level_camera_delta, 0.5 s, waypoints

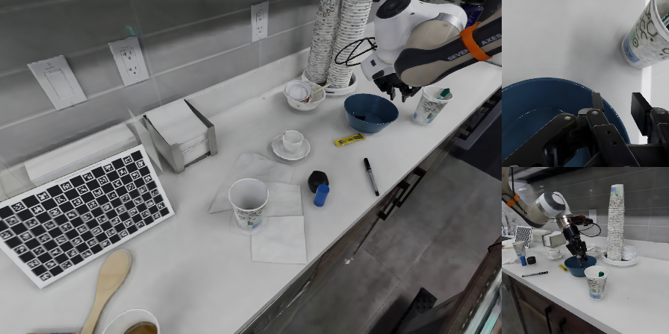R 484 472 744, 49 83 26, 72 -21 -66, 31. Camera 581, 0 74 67, 100 -1 0

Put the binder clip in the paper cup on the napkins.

R401504463493428530499
